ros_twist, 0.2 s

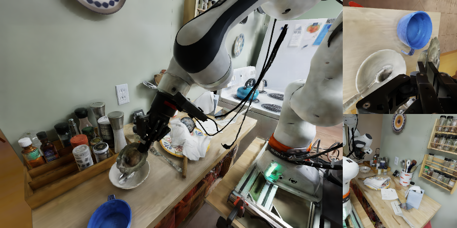R 288 481 199, -3 60 -80, 0 80 60, 10. Camera 21 644 473, 62 -63 -46, -70 -72 4

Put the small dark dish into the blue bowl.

twist: {linear: {x: -0.078, y: 0.155, z: -0.103}, angular: {x: 0.36, y: 0.03, z: -0.01}}
gripper: {position: 0.000}
